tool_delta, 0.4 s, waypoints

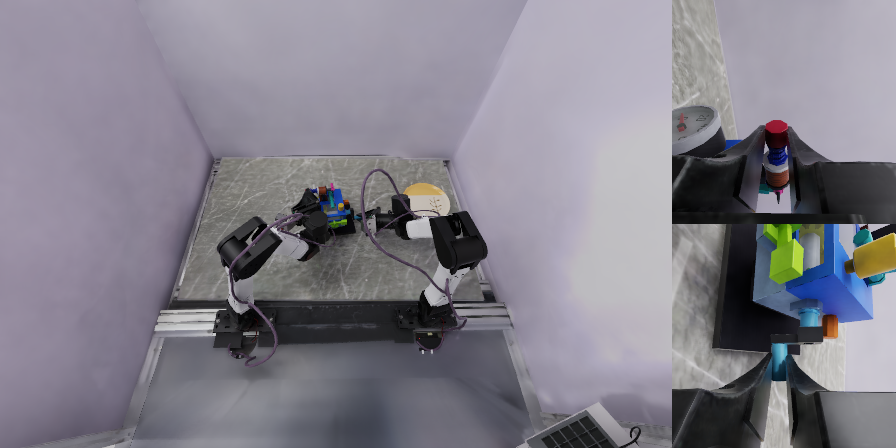R 104 859 566, -91 35 24, -13 -77 62, 14. L -94 749 592, -50 0 87, 4 -100 2, 22. Camera 937, 1 85 53, 100 -2 0

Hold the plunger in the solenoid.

R522511489490503487486 L474497487500486500478
